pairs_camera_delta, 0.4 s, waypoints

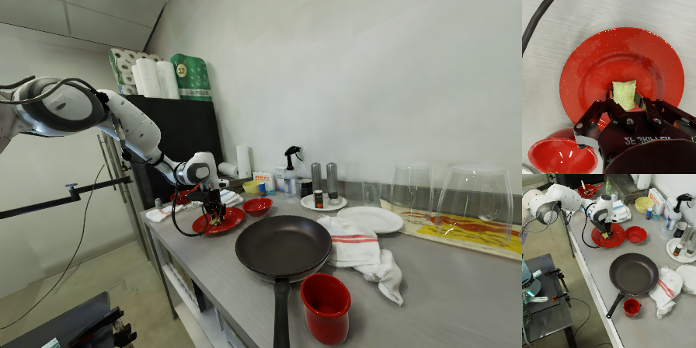R -217 231 835, 14 96 22, -84 -1 55, 47. Camera 394, -13 -97 -22

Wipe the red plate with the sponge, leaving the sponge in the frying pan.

position x=+2 y=-33 z=-17 rotation rx=-0.7 ry=+0.1 rz=+0.1 grip=-39
